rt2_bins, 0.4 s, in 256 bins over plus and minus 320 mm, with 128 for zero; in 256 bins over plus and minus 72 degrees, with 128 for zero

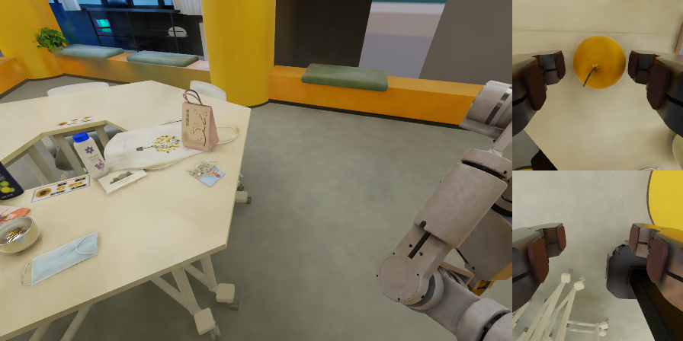R 360 -441 63, 1 0 -100, -100 -1 -1, 101. L 336 941 40, 1 17 -98, 100 -7 -1, 101. Base. Camera 60 0 677, 78 0 -63, 0 -100 -1

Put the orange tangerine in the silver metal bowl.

0 128 128 128 128 128 128 0 128 128 127 128 128 128 79 128 128 128
